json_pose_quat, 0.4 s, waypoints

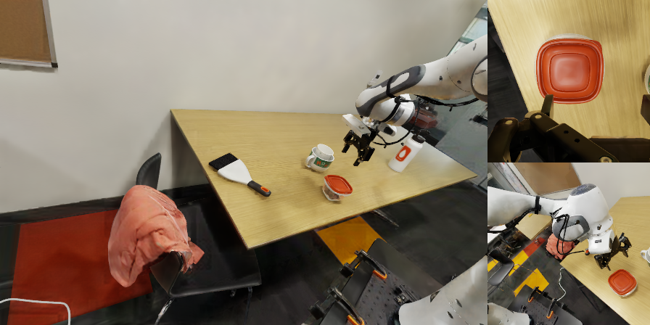R 450 -424 198, -1 1 -100, 84 -54 -1, 87. Camera 287 632 671, 43 -70 -57, -69 -66 28
{"arm": {"position": [0.450, -0.424, 0.198], "rotation": [0.005, -0.878, -0.479, 0.001], "gripper": 0.087}}

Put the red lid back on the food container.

{"arm": {"rotation": [0.002, -0.882, -0.472, 0.003]}}
